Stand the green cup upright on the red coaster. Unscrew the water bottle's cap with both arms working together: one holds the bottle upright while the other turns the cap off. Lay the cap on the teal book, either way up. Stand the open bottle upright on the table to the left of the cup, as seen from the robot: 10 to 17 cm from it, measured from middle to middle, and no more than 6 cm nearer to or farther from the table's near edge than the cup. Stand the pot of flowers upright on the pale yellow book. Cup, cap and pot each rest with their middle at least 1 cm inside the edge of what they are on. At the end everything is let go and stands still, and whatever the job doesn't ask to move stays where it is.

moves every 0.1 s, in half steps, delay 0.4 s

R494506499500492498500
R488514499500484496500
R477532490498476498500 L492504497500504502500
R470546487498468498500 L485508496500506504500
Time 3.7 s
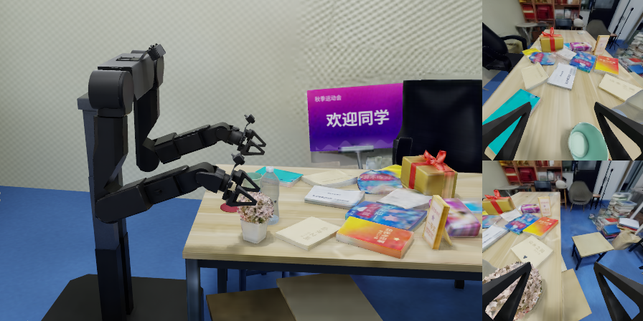C521 R513673631592537488488500401100e396684633 L524675748592538490490498400099e409685770

R468554479496468498500 L475512497503508508500
R470556479498468500500 L466518500503510510500
R472558485500468500500 L460522498505514510500
R474560487500468500500 L458522499505514512500
R475566491500468500500 L456522499505514513500
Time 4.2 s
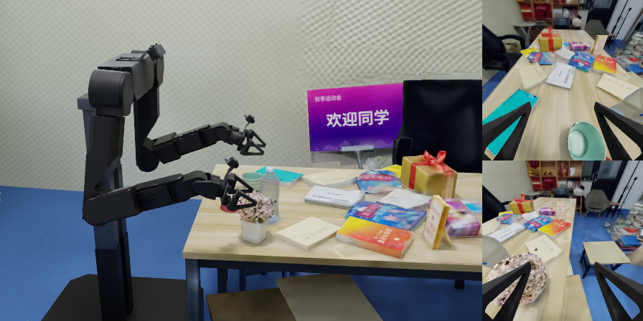C521 R510675633595529511512500401100e390680622 L523675747591539488488497401099e408685770

R477568492502466500500 L455522495505516512500
R480574502504466502500 L453522495507516511500
R486572501502466502500 L453524497507516513500
R492566505502466500500 L453522491505518512500
R494566503504468500500 L455520491507516509500
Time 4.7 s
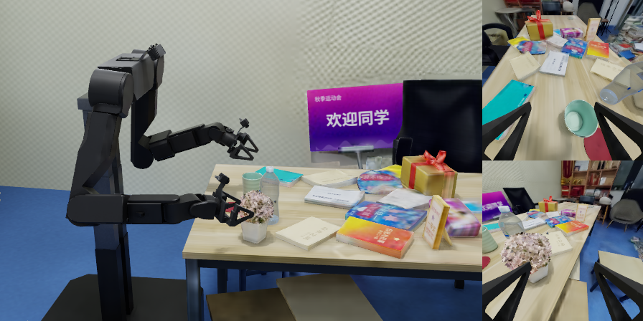C521 R504685632588522542543498410100e386671604 L514680746585549479477498403099e402683777

R498550498502482504500 L467516493505510508500
R498546500500486504500 L475512493503510506500
R493540507502480498500 L477510492503510506500
R498540504502484502500 L473514495505510508500
R500532500500488504500 L475512491503510506500
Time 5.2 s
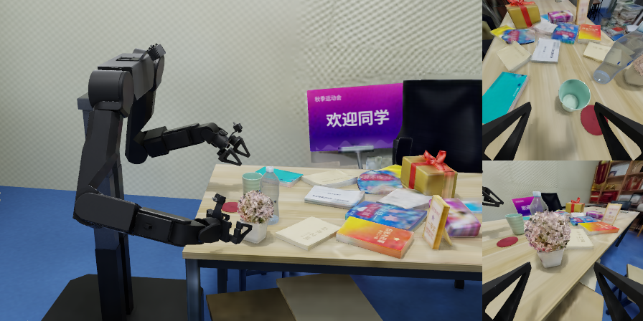C521 R500698635571517568569499428100e395665595 L504686745577558472466500406099e396680784

R496530502500488502500 L479508494502508504500
R496526502502490502500 L481508496502506504500
R498522502500492502500 L481508494502506504500
R498522502500492502500 L483508492502506504500
R498520502500490502500 L483508494502506504500
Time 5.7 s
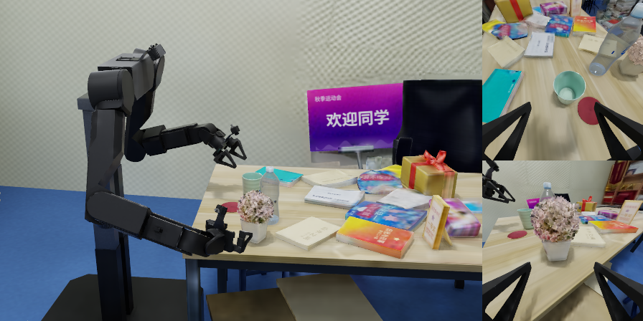C521 R499705636561514578579499438100e403664593 L500688744573561469461500408099e394678786

R498520502500492502500 L483506494502506504500
R498514500 L485506496502506504500
R498512498 L489504495
R498508500 L492502497
R498506502 L492502497
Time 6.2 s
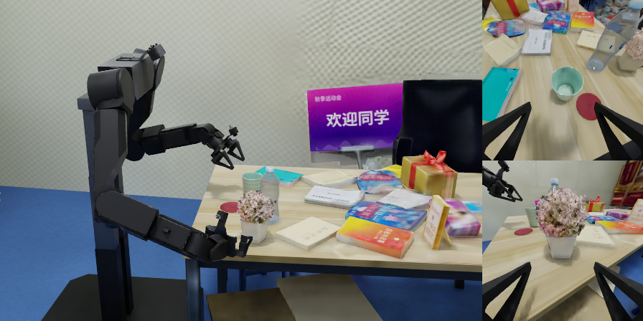C521 R498709637555511583584499445100e409663592 L498689744571563468459501409099e393678788

R498504502 L493502495
R498504502 L494504497
L496502498
hold
hold
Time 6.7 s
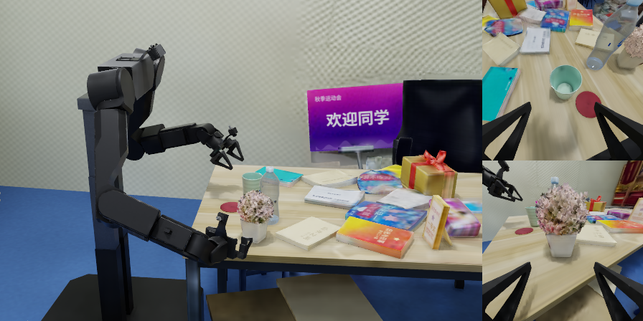C521 R498710637554512583584500446100e410662592 L497689744570564468458501409099e393677788

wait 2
R516504516500494500500 L515516488
R530508535500488500500 L528532477
R544504556502492498500 L545546473
R540504570 L557538470
R525510566504496502500 L555532470
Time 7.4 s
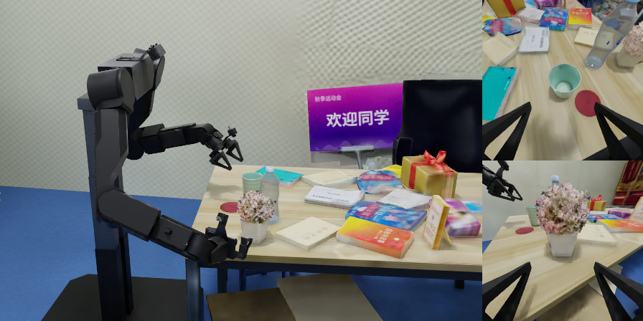C521 R498711638553513584585500447100e412663593 L496690743569564467456501410099e393677789

R517508550 L541530473
R520504536 L534528478
R517500530 L530520479
R513502531 L528514479
R509502525 L524508481
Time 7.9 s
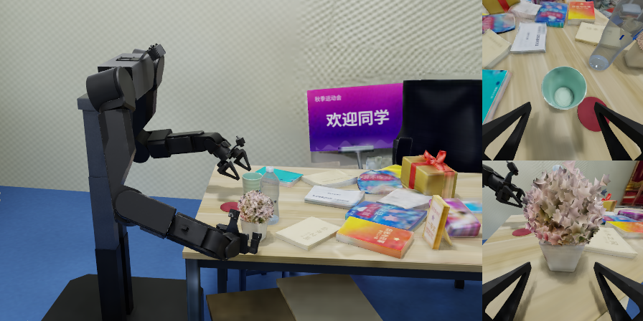C521 R506712649548513587588500452100e421665598 L505699739569565468456502410099e400680786

R508502521 L522508482
R508502519 L522506484
R508502521 L522506482
R507500523 L522506482
R506500521 L522506482
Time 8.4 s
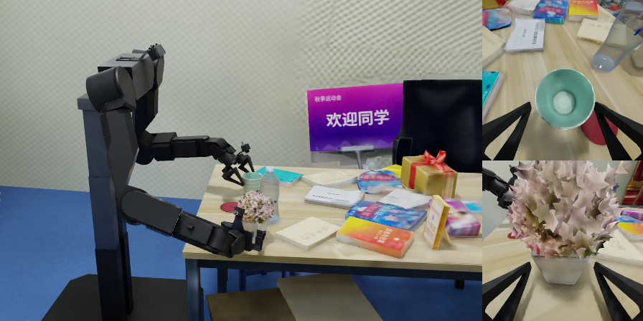C521 R509713654548513587588500452100e424667601 L509703737568566468456502410099e405681783

R504500516 L516502484
R503500512 L514496484
R501500510 L512494485
R501498510 L512494485
R501498510 L512494485
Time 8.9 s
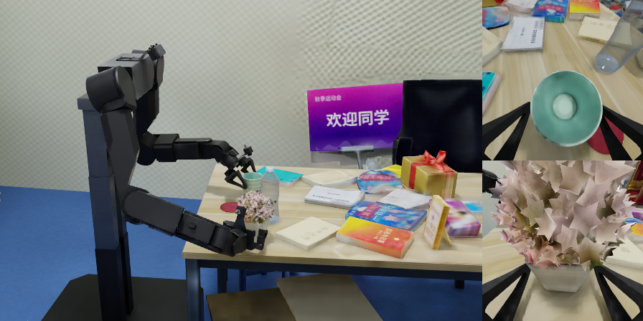C521 R511713657548513587588500452100e426667603 L511706736568566468456502410099e407681782

R501498510 L512494485
R501498508 L509496489
R500498504 L504500498
hold
hold
hold
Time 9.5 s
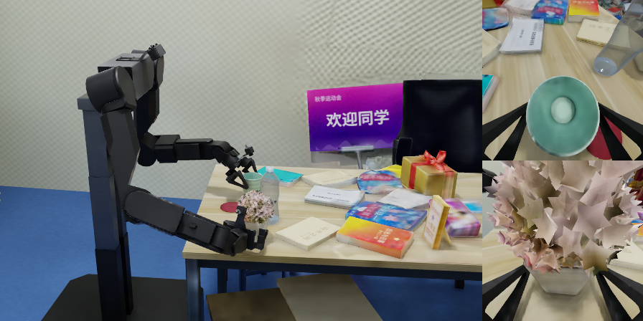C521 R511714658548512587588500452100e426667604 L512705735569565467456501410099e408682781

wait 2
R500500500500500500460 L500500500500500498463
R500500500500500500460 L500500500500500500463
R500500500500500500474 L498502500500500502478
R500500500500500500488 L500500500498500500486
R500500500500500500488 L498500500498500500486
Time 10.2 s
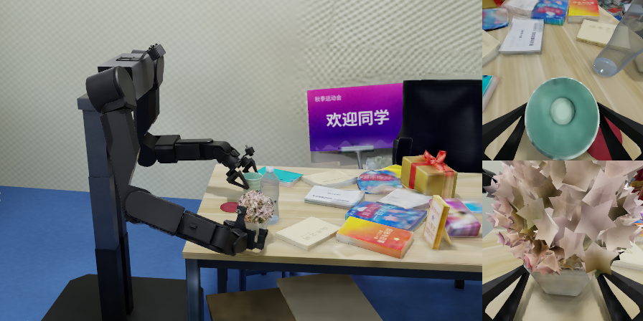C521 R511714658548512587588500452092e426668604 L513705734569565467457501410092e408682780

R500500500500500500488 L498502502500500500486
R506478499500504500490 L496484500
R514454500500506500490 L494466499
R534442498502514496490 L487462489498506498490
R556444500501522494490 L482466482498512496490
R559448504505522493490 L479478488500512498490
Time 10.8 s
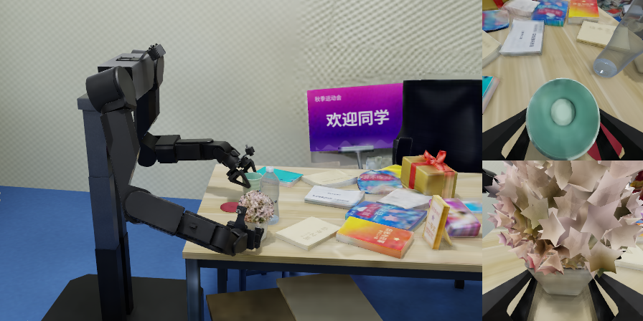C521 R511713658548514587588501452070e426668604 L513705734569565467456501410077e408682780

R560460512505520493490 L472482485502514496490
R569472509504522496490 L460488482504518498490
R575472508504524498490 L450494481504522500490
R557474504504516496490 L465496492504514500490
R555478506504516496490 L469494493504514500490
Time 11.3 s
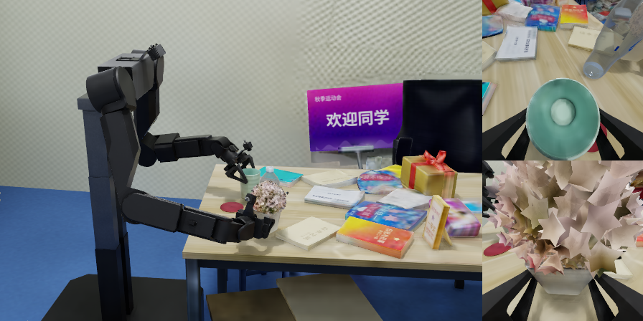C521 R520705658559515579580500440070e424670607 L511699731567564462452499412077e408682780

R567494503500522500490 L462492486502518500490
R576488516504522498490 L454492485504520500490
R556484516504514496490 L465496494504514500490
R553490510502514498490 L471502495502510498490
R557502502500518500490 L475506497502510498490
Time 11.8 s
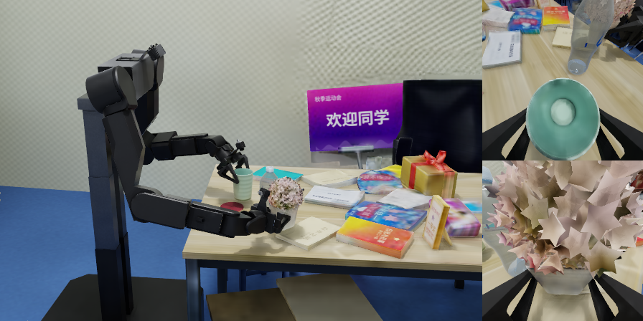C521 R536702660574515566567500426070e429673616 L503697724561563452439499421077e406681784

R559500508502518500490 L472510497504510502490
R542492514502510498490 L480508502504508502490
R527504507502506498490 L484514504504506500490
R522516496500506498490 L487524507
R518524496500506502490 L485530510
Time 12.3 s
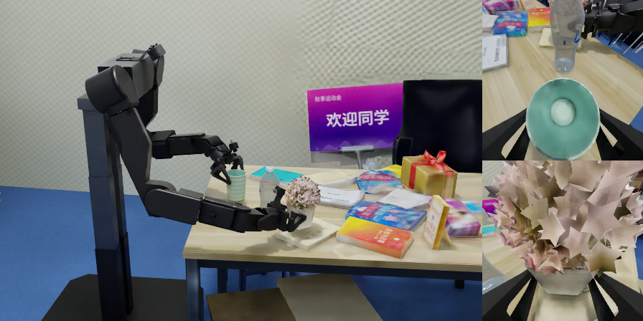C521 R550703663583514554554500416070e438673624 L497697720556563447431499427077e404680786

R514516502 L485532510504502504490
R511504507 L487522509
R510502503 L489520511
R508502501 L489520511
R508506501 L489524511
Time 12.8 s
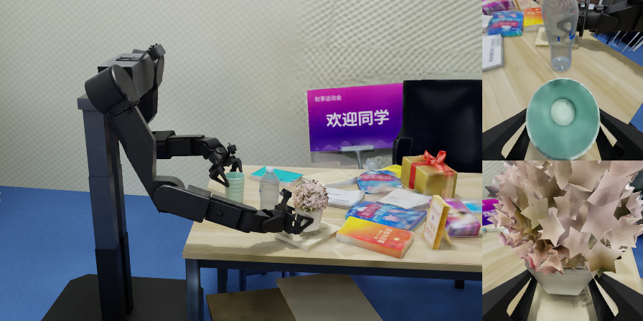C521 R556706664587513548548501413070e443672628 L495699719555563445430500429077e404680787

R506508503 L489524509
R506506503 L489520509
R504502504 L489516509
R502500504 L489512509
L489510509
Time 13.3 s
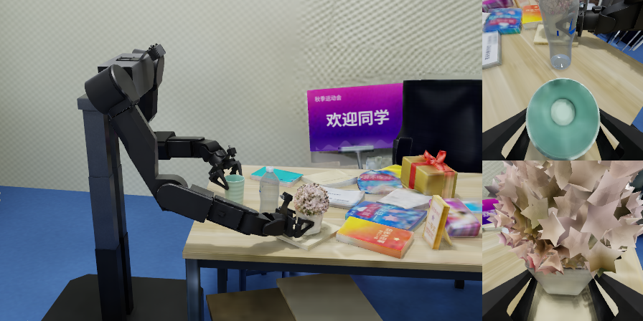C521 R557709664587513548548501412070e446671629 L495702719555563445429500429077e403680787

L489510509
L489510509
L493508509
L497502506
hold
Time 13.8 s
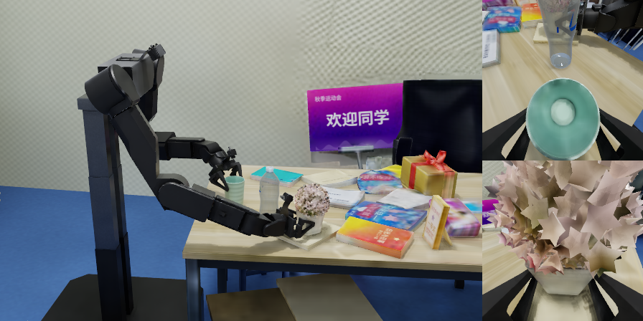C521 R557709664587512548548501412070e447670629 L495703719555563445429499429077e403680787

hold
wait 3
L500500500500502500524
L500500500500502500524
R500500500500502500531 L490482515500500500518
R500500500500502500531 L477466527
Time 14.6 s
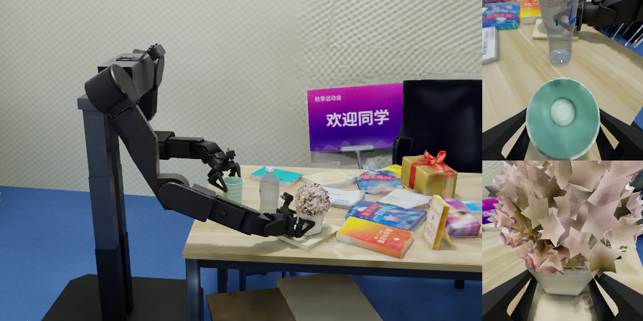C521 R557709665587512548548500412070e447670629 L494704720554564446429500430077e403679788

R489498495500500500522 L471448533502504500500
R480498486500500500505 L478438537504506500500
R469496475 L504428520508514499500
R458506464 L517432504513522505500
R455500457 L547430487514526502500
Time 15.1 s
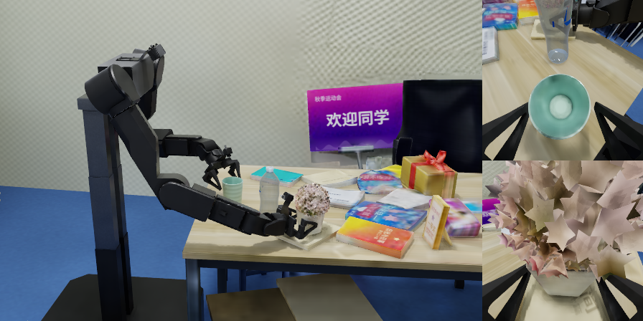C521 R558709665587512548548500412098e446671629 L490701722551565445427499431099e402677791

R459490458 L556430474514530500500
R456484464 L553444468514532502500
R450484467 L551458470519532504500
R443488476 L555464472521530504500e650446514
R442488484498502500500 L557464468519530504500e652430512
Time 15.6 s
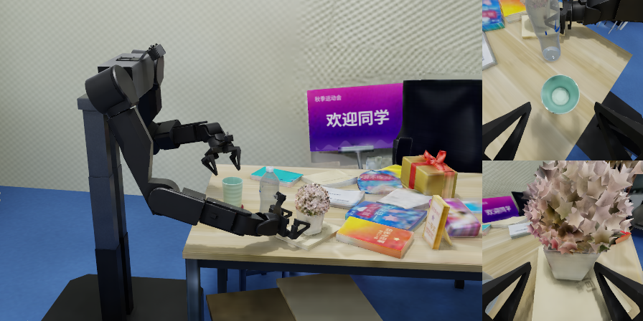C521 R550708664586513549550500413100e438674627 L489688724535575444417498445099e414673799

R443486494 L556468478526532501496
R443482498 L557470470523530504500
R442484504498502500500 L552470458519530504487e626420472
R442486506 L553466448518530502490e632398472
R445482514 L552468458524532497486
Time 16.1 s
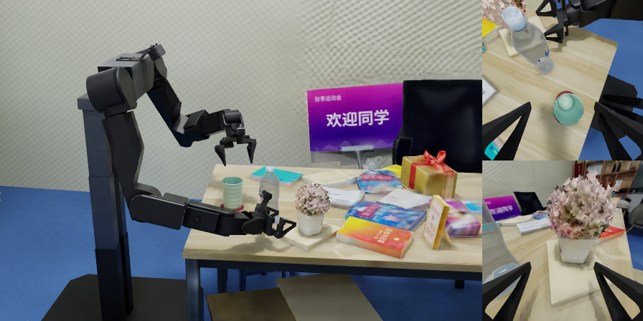C521 R538706662586514550550500413100e424679626 L499678716514586450404500472099e449663800

R448484518 L555472466524530497491
R449484528500500500500 L545476455522530500486e596392441
R451484533 L547472447524530495490e591390428
R453482535502502500500 L547470449523530493485
R455486533 L541476451521528494491
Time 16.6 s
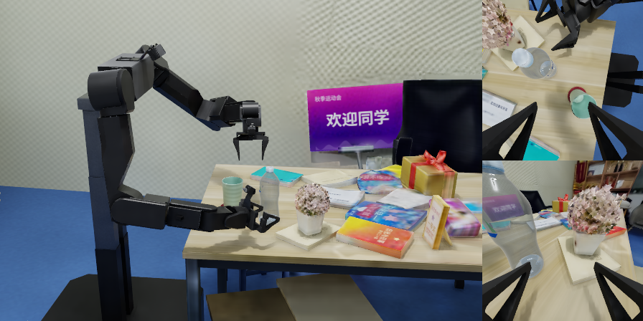C521 R524704667586516549550499414100e409682627 L510672709500594466400500500078e477642793

R467490526 L526484461512518497500e540432439
R474492519 L525482467512514495494
R477494514498502500500 L525482475513516493493
R474496519 L520480460508516495500e526440441
R476498519 L514480462508514495500e523432447
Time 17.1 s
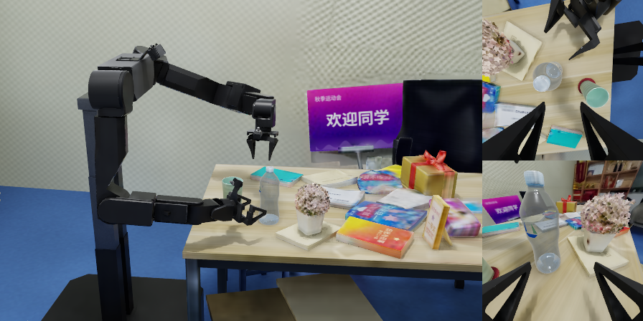C521 R514701674586516549549500413100e399684632 L518668699495599485403499526055e495621779

R485498510 L518480482509508493500
R487498505 L510484479504506496500
R485498508 L505488475504510498500e510452465
R481500512500502502500 L507486471504512498500e511440455
R481500512 L518474476507510491500
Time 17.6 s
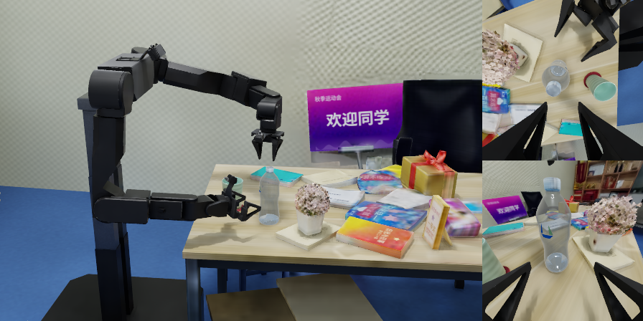C521 R511700678586516548549500413100e395685635 L523666696498600495407500536048e500608769

R483500512 L512480477503506494500
R488500503 L502490480502506498500e503468472
R492502499 L500490482e503470475
R492502499 L507482487504504496500
R492502499 L502484482
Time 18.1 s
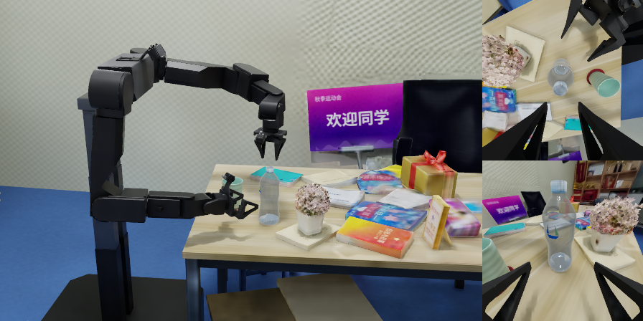C521 R508699680586516548548500413100e393685637 L525665694499600499409500541048e501600763

R492502499 L500486480
R494502499 L498486484
L503490494
hold
hold
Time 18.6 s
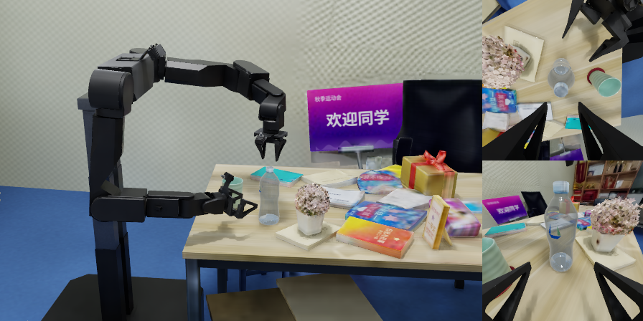C521 R508699681586516548548500412100e392685637 L525665692499600500410499543048e502597761

hold
hold
hold
hold
hold
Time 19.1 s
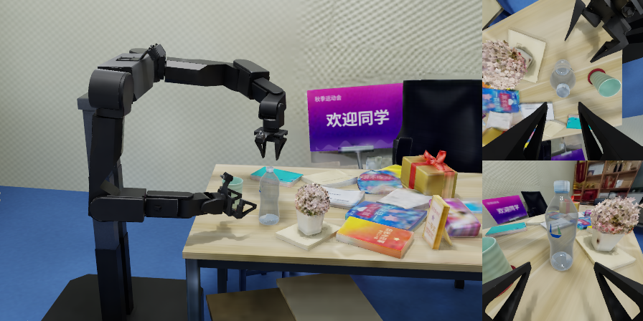C521 R507699681586517548548500412100e392685637 L525664691500600500410500543048e502596760

R519504512 L500512500
R539506524 L500524500
R556510538 L498534502
R565504539 L494538501e501496490
R556508532 L490540501e501496488
R532512519 L499526508
R526512515 L506508501
R526510517 L504510500
R532502521e540496496 L500512498
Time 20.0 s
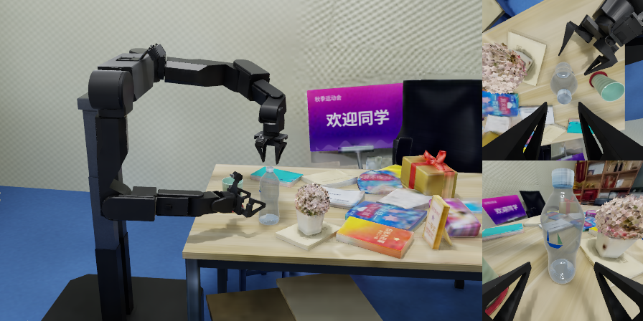C521 R516700686587517547548500412100e400686641 L525669691499600499410500544048e502597759

R528498519e537496492 L498514498
R520504514 L498512498e500498496
R518510498 L496514498e500498496
R518508500 L496518504
R521504504 L500510500
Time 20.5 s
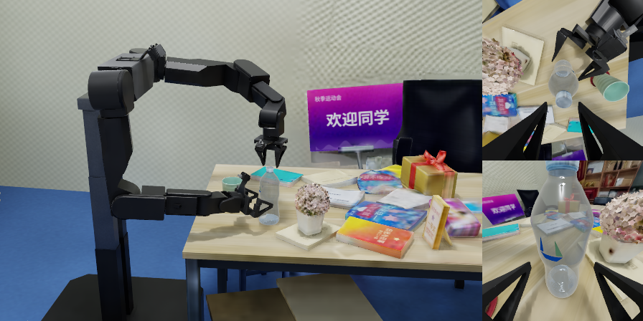C521 R522702690587517547548500412100e407686643 L526671691501600500410500544048e502597757

R521502508 L500512500
R515500508 L498512500
R509498509e515498494 L496510500
R507498507e513498493 L496510502
R506498503 L496510502
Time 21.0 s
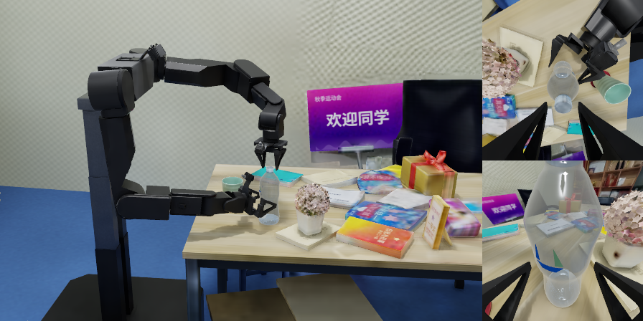C521 R525703691586517547548500412100e411685642 L525673691500600500410500544048e502597756

R509500491 L498508502
R509500491 L498508502
R507500493 L498506500
R504502498 L496506500
L496506500
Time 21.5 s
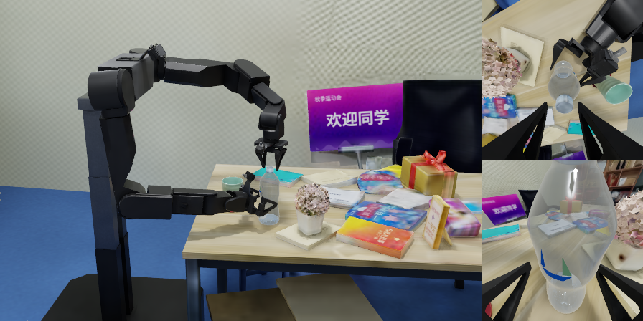C521 R526703693586517548548500412100e413685642 L526673691501600500410501544048e502597756

L496506500
L498504500
hold
hold
hold
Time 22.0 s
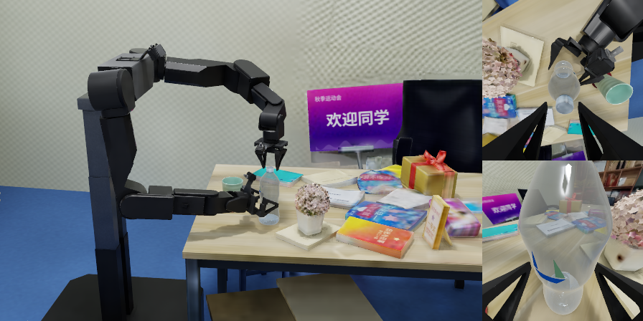C521 R527703693586517547548500412100e414685642 L526674691501600500410501544048e502597756

R498500500500500502460 L500500500500500500466
R498500500500500502460 L500500500498500500466
R500498500500500500465 L500500500498500500481
R498498500500498500485 L500500500500498500489
R498500500500498500490 L500500502500498500489
R498500500500500500489 L498500500498500500489
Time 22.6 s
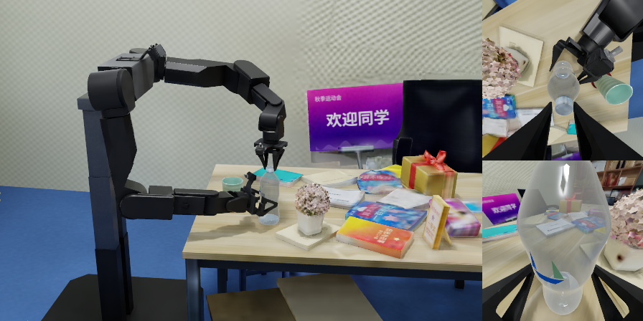C521 R527703693586518547548500412085e414685642 L525674691500600500410500544033e502597756

R498500502500500500490
L500500502500476500490
L500500502500452500490
R499498506 L499500506498432500490
R497498508 L497500508498418502490
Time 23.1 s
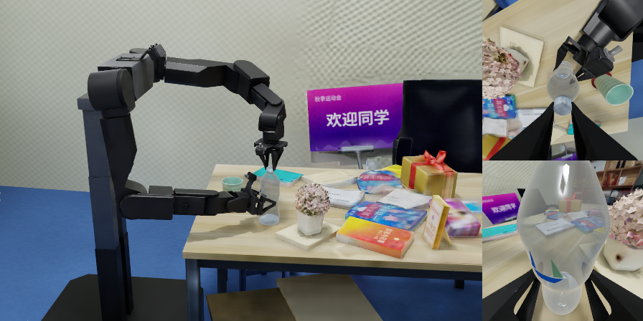C521 R527703692586518547548500412061e414685641 L526674691501600500410501544026e502597756

R497498508 L495500509496416502490
R499498508 L495500509498416500490e498502516
R499498506e507498489 L495498507498416500490e499498506
R499498506e507498487 L497498506502420498490
L496498502498420500490
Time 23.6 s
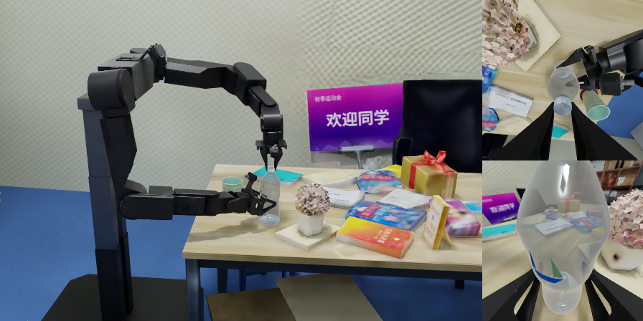C521 R527703691587518546547500412061e414685641 L526674690501600501401501486026e502600760

R501500494 L497500494496418500490
R503500492 L495502490498416500490e501516470
R503500492 L495504490498418500490e500520466
R501500494 L495506490500434500490
R501502494 L495508492498444502490
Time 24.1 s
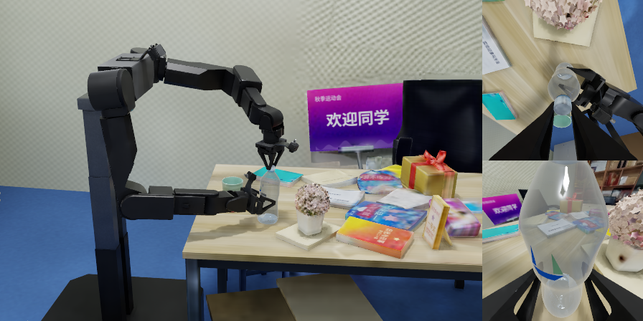C521 R527703693586518548549501413061e415685640 L526673692501600501445501417026e502603761

R502502496 L497500492498470502490
R502502496 L497490492498494502490
L498476496
Re505498489 L500464496
Re505498489 L501460494
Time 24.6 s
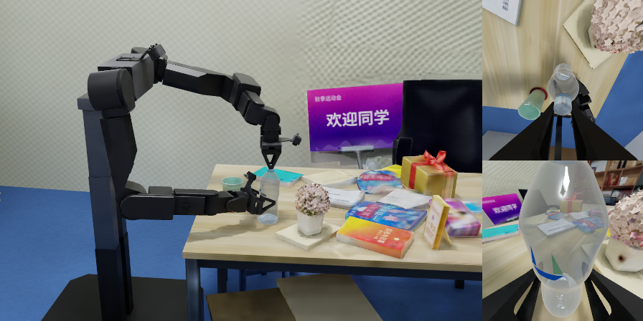C521 R527703693586518548549500413061e415684640 L526673692502600501506500400026e501608755

R504500496 L504460496
L506468497
L504472498e504462500
L504470500e504460500
L514464502501502492490
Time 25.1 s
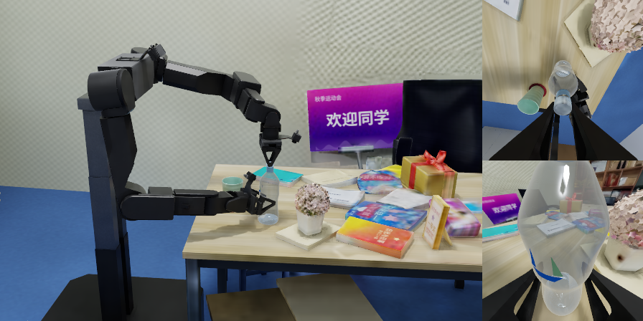C521 R527703693586518548549500413061e415684639 L525670692499600500509500400026e502607754

L510468501
L506480501
L506484501
L506486503
L506486503
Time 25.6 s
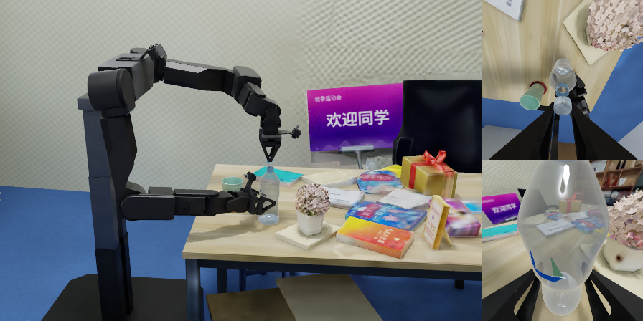C521 R527703692586517547548500412061e415684638 L524665691499600500508500400026e502601754

L506486503
L504490500
L502496502
hold
hold
